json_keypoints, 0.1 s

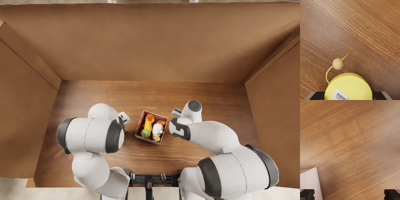R 351 -198 174, 1 0 -100, -48 -88 -1, 77. L 321 255 80, -9 -5 -99, 57 -82 -1, 49. Camera 25 13 1223, 42 2 -91, 2 -100 -1
{"right": {"points": [350.5, -198.7, 294.4, 375.0, -155.6, 174.8, 328.0, -240.7, 174.0]}, "left": {"points": [331.9, 261.6, 199.4, 340.6, 227.1, 79.7, 301.3, 283.4, 80.4]}}

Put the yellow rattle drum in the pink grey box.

{"right": {"points": [353.3, -209.4, 294.9, 377.4, -166.1, 175.1, 330.1, -252.0, 174.7]}, "left": {"points": [331.9, 261.7, 199.4, 328.2, 245.0, 80.0, 313.8, 265.6, 80.2]}}
